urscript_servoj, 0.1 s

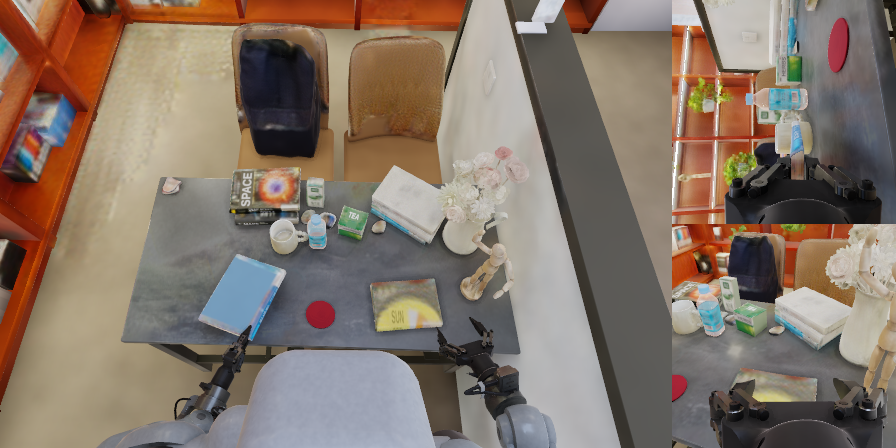R joints 43 -62 -106 139 42 -19 -17, 302 -326 235, 80 23 -55, 28 -96 0, 89. L joints 81 -26 25 -106 40 29 -46, 316 211 99, 92 -35 -18, -18 5 -98, 15. Camera 45 -37 1296, 45 1 -89, 1 -100 0
servoj([0.7525, -1.0767, -1.8427, 2.4288, 0.7268, -0.3244, -0.2986]) # right
rq_move(0) # right
servoj([1.4098, -0.4512, 0.4399, -1.8517, 0.7007, 0.5105, -0.8019]) # left
rq_move(212) # left

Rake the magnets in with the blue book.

servoj([1.4660, -0.4298, 0.3559, -1.8646, 0.6340, 0.5241, -0.8064]) # left
rq_move(255) # left
